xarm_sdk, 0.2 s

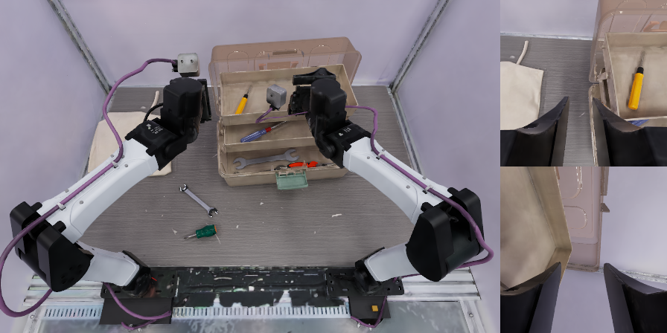R 454 -179 318, 97 10 -21, 21 -4 98, 55. L 404 136 302, 95 2 -32, 3 -100 1, 30. Camera -112 -5 864, 49 1 -87, -1 -100 -1
right.set_servo_cartesian([453.7, -178.7, 317.6, 102.0, -3.6, 94.9])
right.set_gripper_position(516)
left.set_servo_cartesian([404.5, 135.5, 302.1, 177.5, -71.3, 3.8])
left.set_gripper_position(284)

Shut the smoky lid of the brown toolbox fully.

right.set_servo_cartesian([491.0, -180.4, 336.1, 96.7, 0.2, 94.6])
right.set_gripper_position(519)
left.set_servo_cartesian([405.0, 135.6, 301.1, 178.0, -71.2, 3.4])
left.set_gripper_position(282)
